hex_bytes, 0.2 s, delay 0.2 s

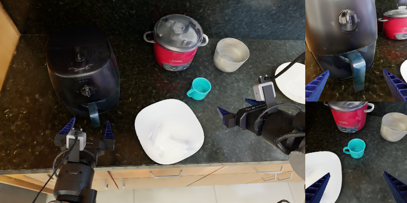R 301 557 305, -28 60 75, 94 2 33, 103. L -145 622 259, 5 16 99, 100 6 -6, 103. Camera 741, 7 88 48, 100 -8 0

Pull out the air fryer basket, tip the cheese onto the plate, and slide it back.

8008008008008008000007FE80E8909588467CE50D
